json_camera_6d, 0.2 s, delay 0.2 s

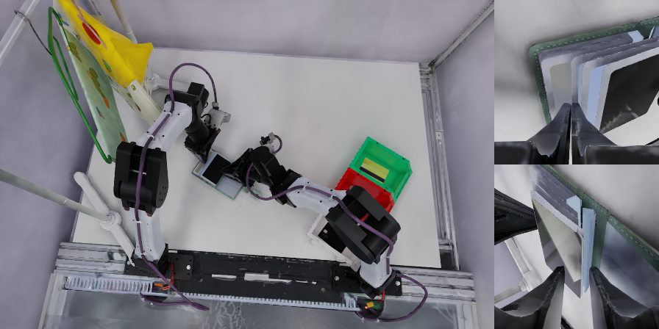R -62 21 969, -68 -25 69, 50 53 68, 19. L -135 -19 983, 26 45 85, 79 40 -45, 0. Camera 966, 0 -28 -96
{"right": {"position": [-0.062, 0.021, 0.969], "rotation": [0.541, -0.807, 0.238, 0.497, 0.535, 0.684], "gripper": 0.019}, "left": {"position": [-0.135, -0.019, 0.983], "rotation": [0.549, -0.796, 0.256, 0.795, 0.403, -0.454], "gripper": 0.000}}

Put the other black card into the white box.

{"right": {"position": [-0.064, 0.022, 0.972], "rotation": [0.541, -0.805, 0.244, 0.498, 0.540, 0.678], "gripper": 0.013}, "left": {"position": [-0.137, -0.015, 0.994], "rotation": [0.550, -0.795, 0.254, 0.797, 0.409, -0.444], "gripper": 0.000}}
